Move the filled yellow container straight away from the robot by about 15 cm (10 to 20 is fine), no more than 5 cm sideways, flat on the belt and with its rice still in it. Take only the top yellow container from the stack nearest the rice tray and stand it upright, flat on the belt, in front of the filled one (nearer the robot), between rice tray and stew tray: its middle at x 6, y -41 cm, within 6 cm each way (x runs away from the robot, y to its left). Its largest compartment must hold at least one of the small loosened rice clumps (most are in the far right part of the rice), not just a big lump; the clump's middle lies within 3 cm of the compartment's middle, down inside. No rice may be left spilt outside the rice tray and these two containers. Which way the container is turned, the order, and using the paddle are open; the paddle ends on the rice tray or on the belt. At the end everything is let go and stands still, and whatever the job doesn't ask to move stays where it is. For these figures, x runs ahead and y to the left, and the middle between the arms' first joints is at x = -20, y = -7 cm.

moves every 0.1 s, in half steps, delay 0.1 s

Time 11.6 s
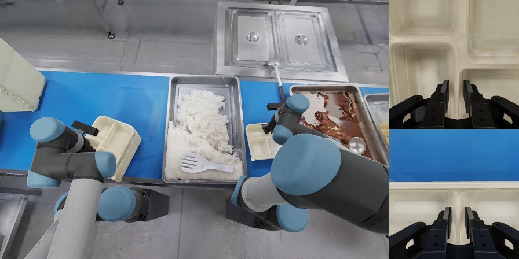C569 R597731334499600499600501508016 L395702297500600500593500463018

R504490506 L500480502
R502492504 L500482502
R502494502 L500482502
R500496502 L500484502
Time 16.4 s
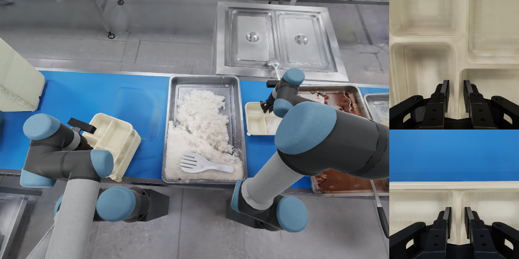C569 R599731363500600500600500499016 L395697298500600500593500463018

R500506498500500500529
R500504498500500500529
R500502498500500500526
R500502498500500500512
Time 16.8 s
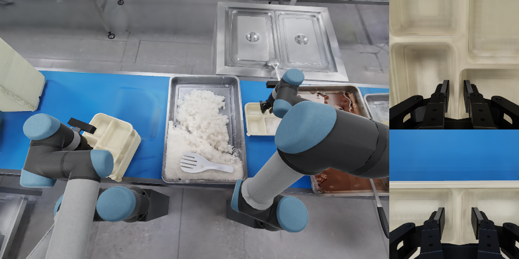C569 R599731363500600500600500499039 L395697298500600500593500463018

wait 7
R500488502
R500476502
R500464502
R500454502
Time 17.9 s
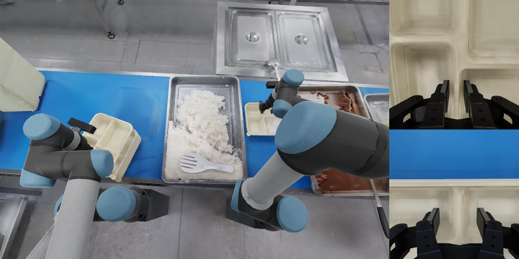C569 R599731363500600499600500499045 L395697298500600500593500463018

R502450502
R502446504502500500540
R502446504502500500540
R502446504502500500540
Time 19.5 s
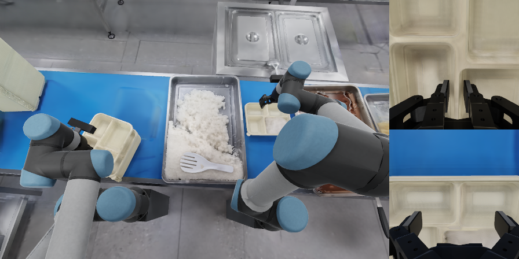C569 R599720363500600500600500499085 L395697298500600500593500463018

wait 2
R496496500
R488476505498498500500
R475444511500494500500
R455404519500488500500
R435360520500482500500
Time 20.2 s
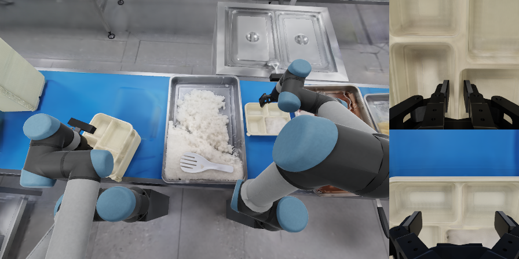C569 R598717364500600500600500500085 L395697298500600500593500463018

R413318515500478500500
R392278502500474500500
R412318497500478500500
R399294478500476500500
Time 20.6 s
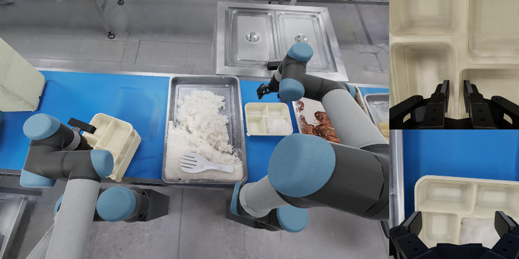C569 R589698366500600500600500508085 L395697298500600500593500463018

R385272453500474500500
R405316455500480500500
R392286428500476500500
R382268399500474500500
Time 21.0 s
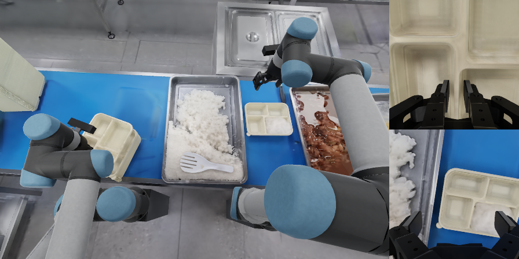C569 R577674363500600499599501517085 L395697298500600500593500463018

R405312411500478500500
R397292380502476500500
R397286352502474500500
R419330375502480500500
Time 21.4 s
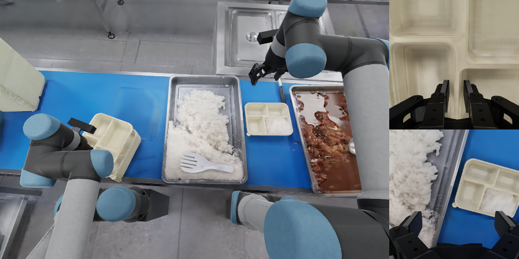C569 R565649352500600499596501527085 L395697298500600500593500463018

R419322348500478500500
R424328332500478500500
R429330316500478500500
R447370351500482500500
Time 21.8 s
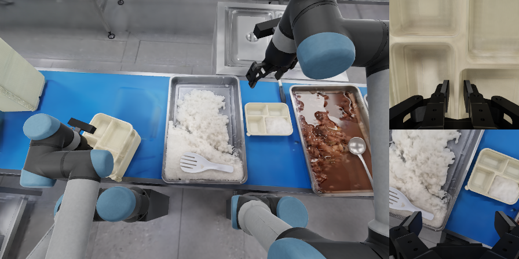C569 R554627334500600500594500535085 L395697298500600500593500463018

R458386356500484500500
R469408376500486500500
R476428399500488500500
R484450429500492500500
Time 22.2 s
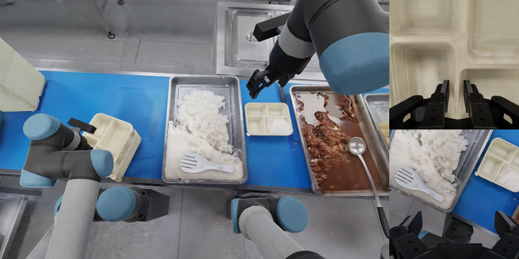C569 R549612317500600500591500542085 L395697298500600500593500463018

R489470455
R495484476
R497492488
R498496494
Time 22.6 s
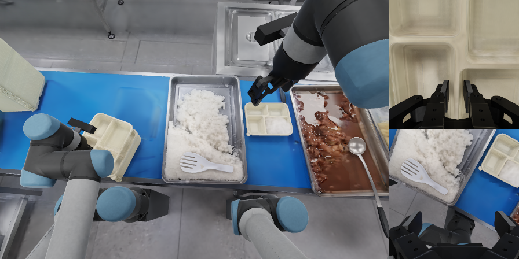C569 R547608310500600500590500544085 L395697298500600500593500463018

R498498496
hold
hold
hold
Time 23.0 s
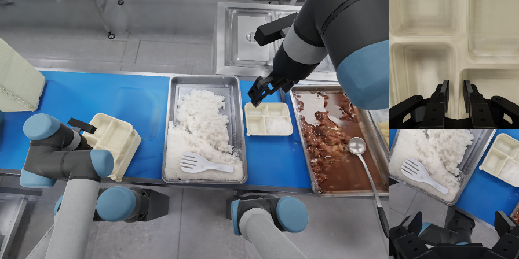C569 R547607310500600500590500544085 L395697298500600500593500463018

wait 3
L502496506
L513490525500506500490
L531480556500514500490
L556468595498524500490
L590458635500534500490
L630452671500542500490
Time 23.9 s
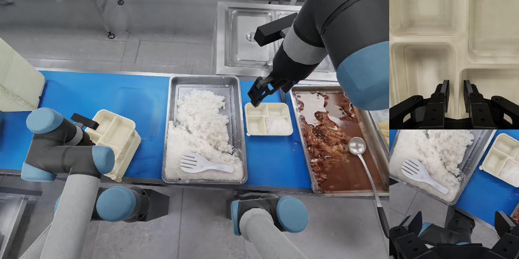C569 R547607309500600500590500544085 L398695303500600500591500459018

L678450696500552500490
L653462657500542500490
L696468665500546500490
L748476666500552500490
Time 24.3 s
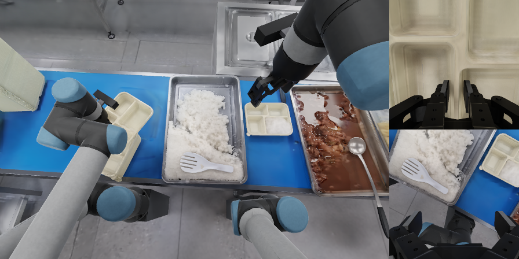C569 R547607309500600500590500544085 L415689324500600500582500443018

L708484630500542500490
L768492629500550500490
L707498588500536500490
L773508582500546500490
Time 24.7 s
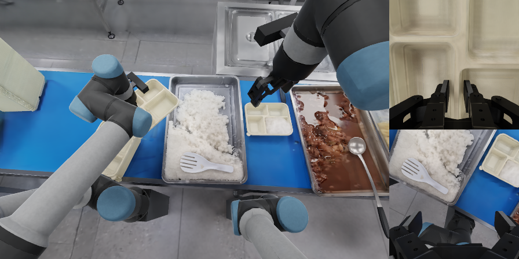C569 R547607310500600500590500544085 L441686341500600500569500428018

L714508556500534500490
L787520545500544500490
L724518527500534500490
L797534505500544500490
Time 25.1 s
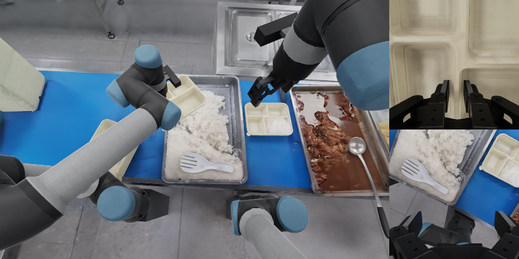C569 R547607310500600500590500544085 L469687349500600500557500418018

L500500500500500500490
L500500500
L492498498
L494498498
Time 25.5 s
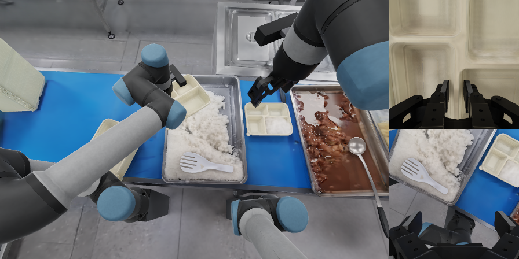C569 R547607310500600500590500544085 L471687350500600500556500417018

L496500498
L496500498
L496500498
hold
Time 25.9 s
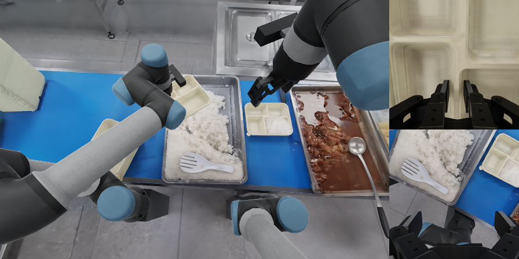C569 R547607310500600500590500544085 L471687350500600500556500417018

hold
L482514509500490500490
L440550534500462500490
L381596559500424500490
L316642577500386500490
L337626564500400500490
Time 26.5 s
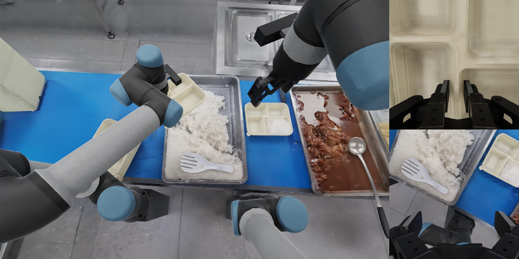C569 R547607310500600500590500544085 L464691353500600500567500426018

L307642553500386500490
L304638535500388500490
L325622522500402500490
L370590512500428500490
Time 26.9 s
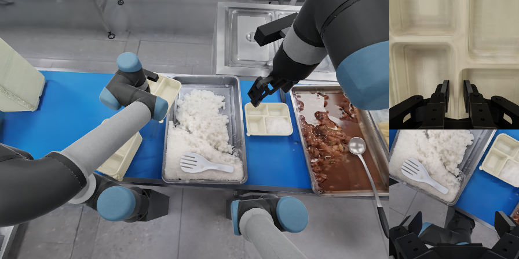C569 R547607310500600500590500544085 L442708361500600500593500463017

L418558503498454500490
L456534501498474500490
L478518499498488500490
L490510499500494500490
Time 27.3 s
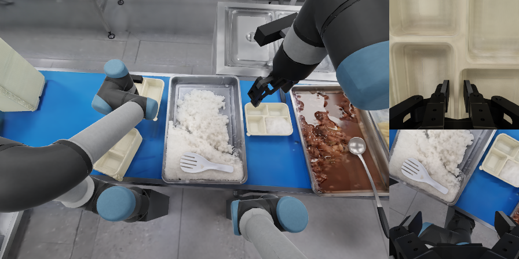C569 R547607310500600500590500544085 L429716362500600500599500486018

L496508500
L500506500
hold
hold
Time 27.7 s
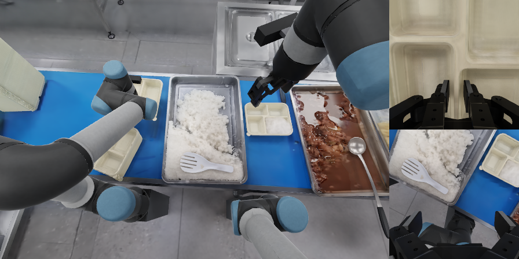C569 R547607310500600500590500544085 L428717361500600500599500488018

hold
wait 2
L502510500
L500522500
L500534500
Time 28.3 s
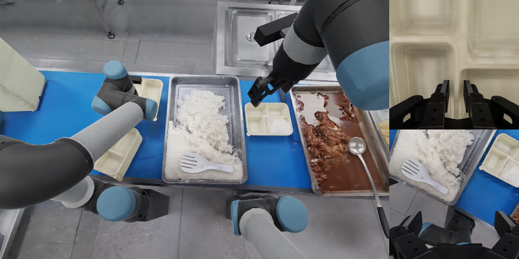C569 R547607310500600500590500544085 L429717362500600500599500488018

L500542500
L500546500
L500548500
L500550500
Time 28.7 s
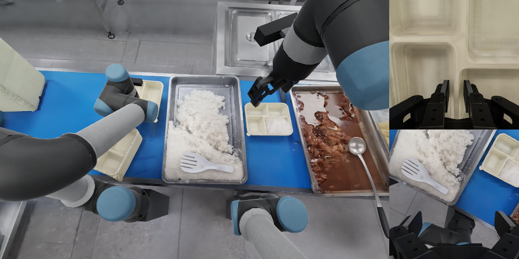C569 R547607310500600500590500544085 L429722362500600500599500488018

L500550500
L500544500
L500538500
L500528500
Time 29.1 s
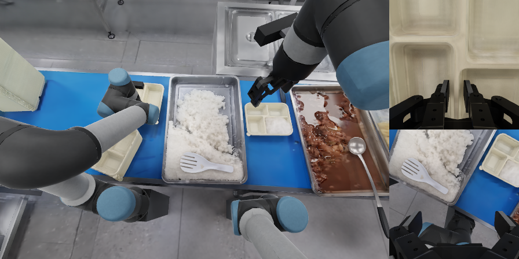C569 R547607310500600500590500544085 L429728362500600500599500488018

L500520500
L500512500500500500536
L500508500500500500536
L500504500500500500536
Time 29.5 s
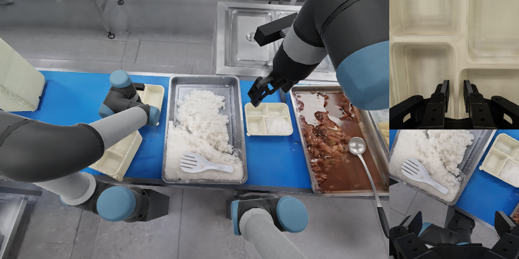C569 R547607310500600500590500544085 L429730362500600500599500488018

L500502500500500500536
L500500500500500500530
L500500500500500500514
hold
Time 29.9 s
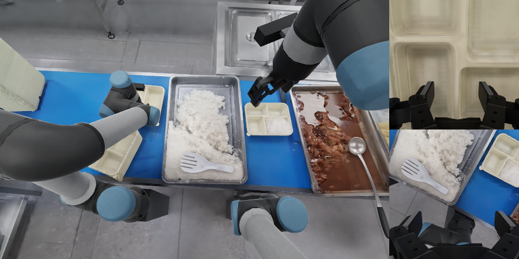C569 R547607310500600500590500544085 L429731362500600500599500488053

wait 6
L500488500
L500476500
L500464500
L500454500
L500448502
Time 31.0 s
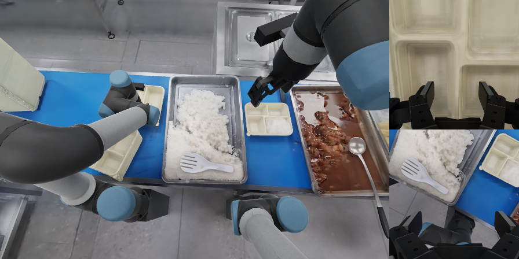C569 R547607310500600500590500544085 L429729361500600500599500488053

L500446502
L500444504
L500446504
L500458504
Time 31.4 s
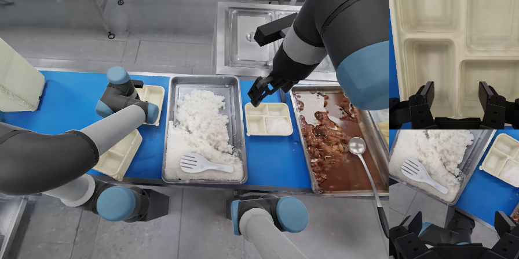C569 R547607310500600500590500544085 L429724361500600500599500488053

L500470504
L500480504
L500486504
L500490504
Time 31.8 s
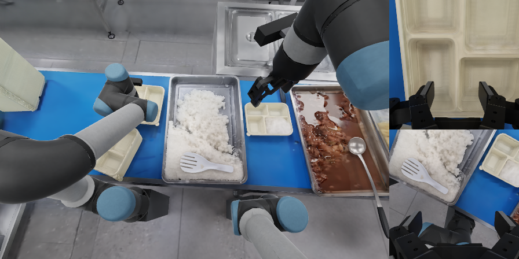C569 R547607310500600500590500544085 L429720361500600500599500488053

L500494504
hold
hold
hold
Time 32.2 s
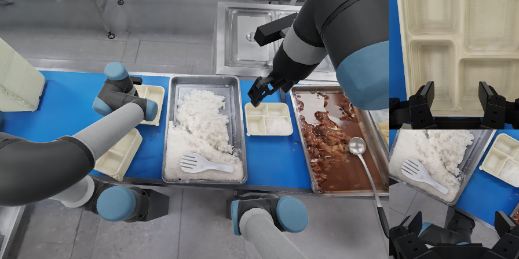C569 R547607310500600500590500544085 L429719362500600500599500488053

hold
hold
hold
L500504498
L500504498
L500504498
L500504498
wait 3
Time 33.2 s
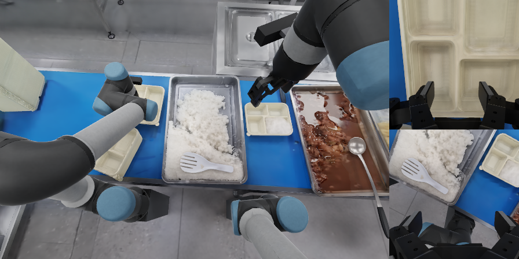C569 R547607310500600500590500544085 L429719362500600500599500488053

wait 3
L482484509500498500500
L432442530500490500500
L359384548500480500500
L285322553500470500500
L308340543500474500500
L275310521500470500500
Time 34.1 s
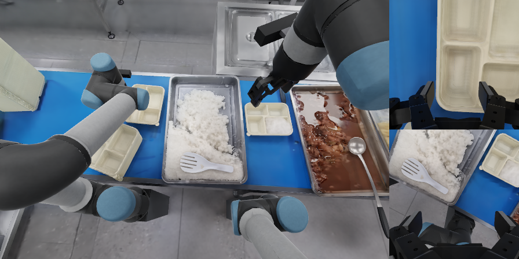C569 R547607310500600500590500544085 L415709366500600500600500495053

L332356506502478500500
L321346488502478500500
L347366479502480500500
L387398481502486500500
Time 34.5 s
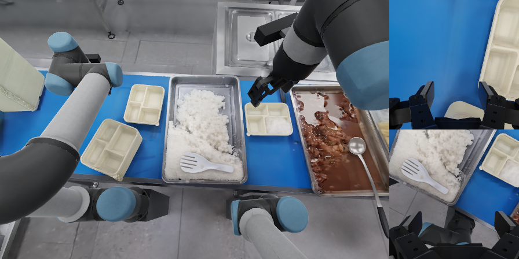C569 R547607310500600500590500544085 L392691368500600499600500506053

L425428484502490500500
L459456490
L480474495
L490482499
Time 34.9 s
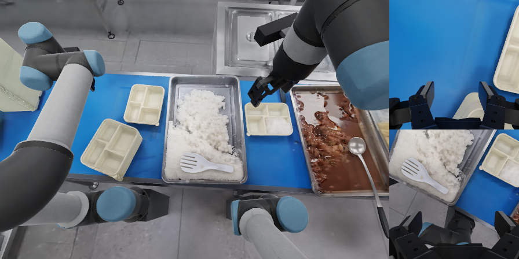C569 R547607310500600500590500544085 L381682366500600499599500511053

L494488500
L498490500
L500494500
hold
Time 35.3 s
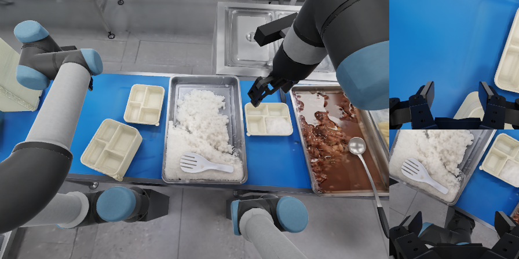C569 R547607310500600500590500544085 L380680366500600500599500511053

hold
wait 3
R496502508
R486510535500504500500
R466522572500508500500
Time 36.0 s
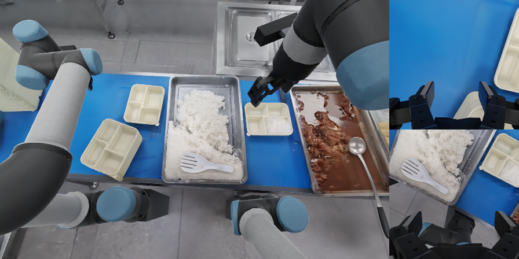C569 R547607310500600500590500544085 L380679366500600500599500511053

R439540618502514500500
R405562664502520500500
R365592700502526500500
R385580663502522500500
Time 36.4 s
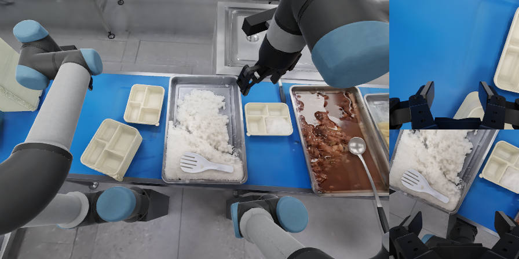C569 R541612322500600500592500539085 L381680366500600500599500511053

R350608677500526500500
R314642683500528500500
R342620647500524500500
R301658654500528500500
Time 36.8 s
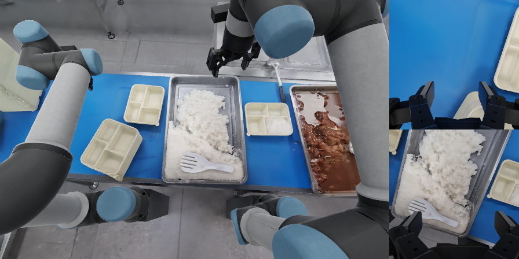C569 R524624344500600500596500529085 L381680366500600500599500511053

R346624609502520500500
R300666612502526500500
R344632581502518500500
R296680582500524500500
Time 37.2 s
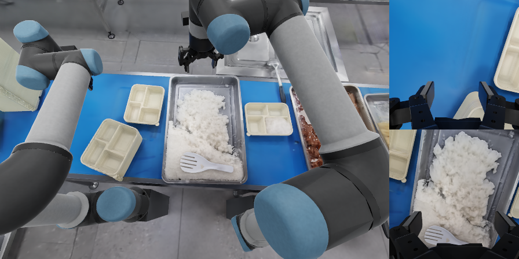C569 R503641359500600500598500519085 L381680366500600500599500511053

R341642557500518500500
R297692554500524500500
R342650535500518500500
R301698526500524500500
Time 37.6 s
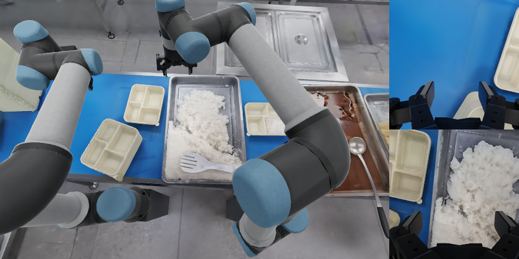C569 R482660368500600500599500511085 L381680366500600500599500511053

R346654513500518500500
R314698499502522500500
R357652494502516500500
R335688480502520500500
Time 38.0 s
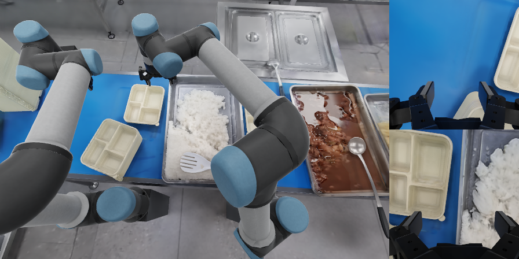C569 R461681370500600499600500502085 L381680366500600500599500511053

R328706464500520500500
R360668468500516500500
R363672458500516500500
R381654457500514500500
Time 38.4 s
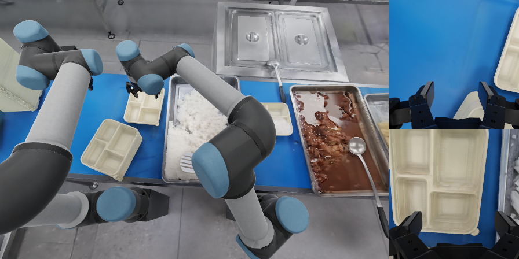C569 R443703367500600500600500494085 L381680366500600500599500511053

R406628461500512500500
R432590470500508500500
R459556480
R475530489
